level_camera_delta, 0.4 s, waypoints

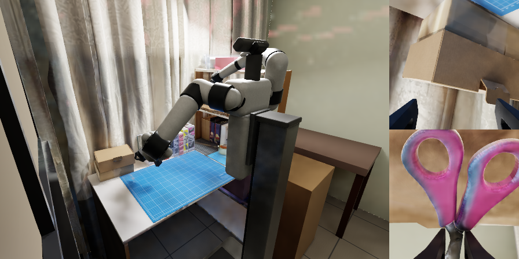R 224 274 1391, 54 77 34, -55 0 84, 14. L -321 519 987, -70 57 44, -39 21 -90, 61. Camera 679, 0 34 94, 100 0 0

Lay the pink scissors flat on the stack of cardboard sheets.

R521526515501499499486 L500500500
